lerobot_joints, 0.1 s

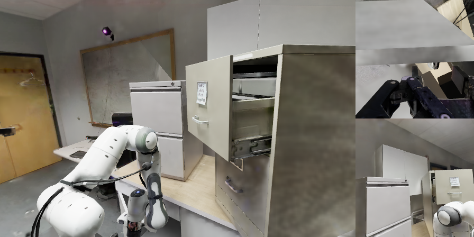R joints 2 49 -3 -132 -140 191 -10, 259 69 -184, -16 9 -98, -51 -86 1, 52. Camera -199 -550 689, 82 53 -22, 54 -84 -4
{"j1.pos": 1.5, "j2.pos": 49.2, "j3.pos": -2.9, "j4.pos": -132.0, "j5.pos": -140.0, "j6.pos": 190.7, "j7.pos": -10.0, "grip.pos": 59}

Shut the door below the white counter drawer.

{"j1.pos": 1.1, "j2.pos": 48.9, "j3.pos": -2.6, "j4.pos": -131.9, "j5.pos": -140.6, "j6.pos": 189.5, "j7.pos": -10.4, "grip.pos": 59}
